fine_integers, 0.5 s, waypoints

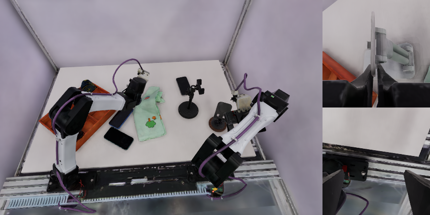R 110 -412 172, 33 7 -94, 16 -99 -1, 86. L 454 57 97, 92 11 -39, -12 -84 -53, 5. Camera -203 -71 835, 57 -4 -82, -7 -100 0
10977,-41195,17188,-30468,-2372,-5239,8600,45396,5668,9665,-22634,5611,-14475,474

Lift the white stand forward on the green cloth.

10909,-41167,17200,-30476,-2339,-5228,8600,51530,4462,8265,-22112,1163,-12816,0
